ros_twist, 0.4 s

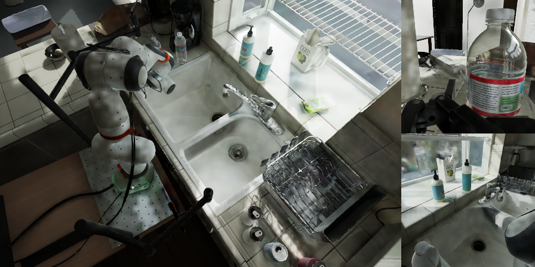R 227 566 111, -28 96 2, 96 28 0, 88. Camera 86 -480 1013, 23 41 -88, 87 -50 0

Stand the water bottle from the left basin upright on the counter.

twist: {linear: {x: 0.029, y: -0.091, z: 0.022}, angular: {x: 0.00, y: 0.00, z: 0.00}}
gripper: {position: 0.088}
